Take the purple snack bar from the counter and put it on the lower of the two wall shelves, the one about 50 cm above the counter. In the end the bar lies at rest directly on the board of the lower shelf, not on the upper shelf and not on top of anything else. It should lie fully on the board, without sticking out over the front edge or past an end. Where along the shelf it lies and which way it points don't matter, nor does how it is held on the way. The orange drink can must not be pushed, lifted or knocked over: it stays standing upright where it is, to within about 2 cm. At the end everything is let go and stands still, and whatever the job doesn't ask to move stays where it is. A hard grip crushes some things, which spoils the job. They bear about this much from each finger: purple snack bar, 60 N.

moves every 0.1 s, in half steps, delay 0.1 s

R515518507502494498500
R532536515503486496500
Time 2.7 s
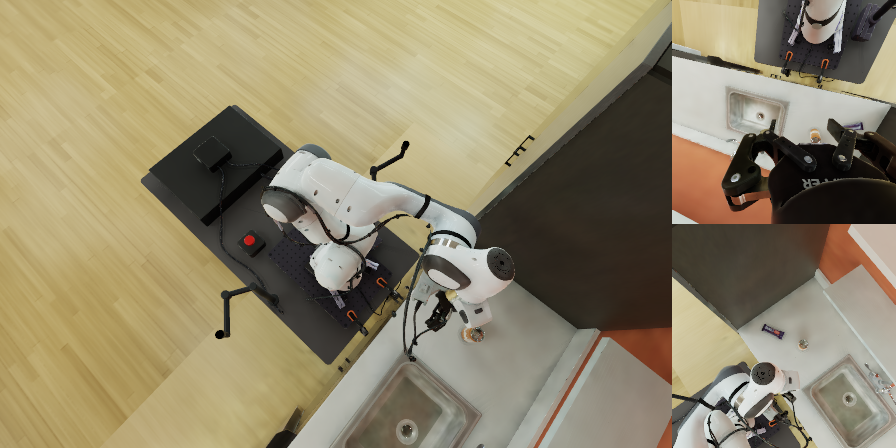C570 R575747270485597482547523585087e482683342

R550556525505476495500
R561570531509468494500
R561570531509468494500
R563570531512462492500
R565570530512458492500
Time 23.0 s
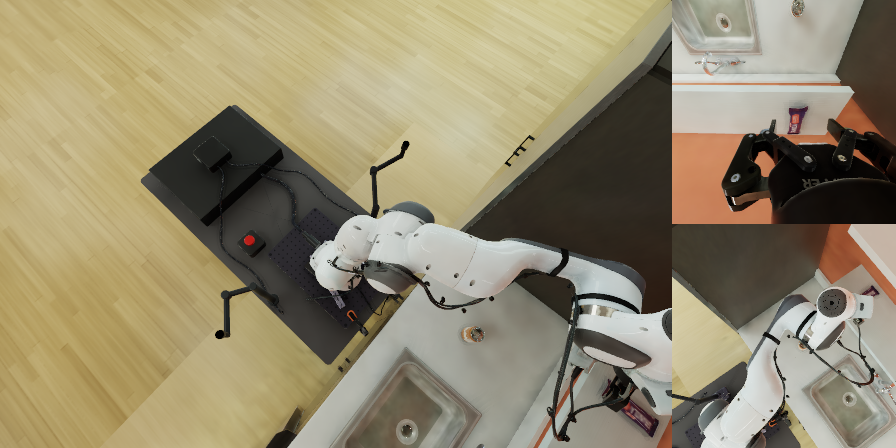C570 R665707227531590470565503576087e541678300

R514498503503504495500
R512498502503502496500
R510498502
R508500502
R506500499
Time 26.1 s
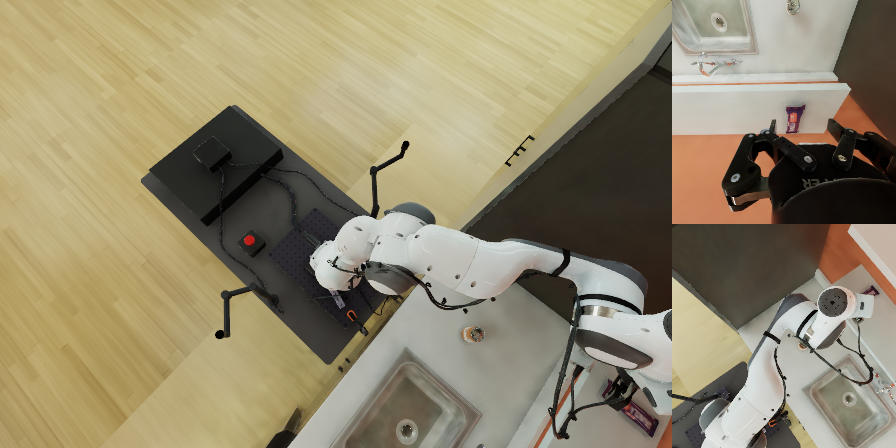C570 R667707227532590471566500575087e542679300

done
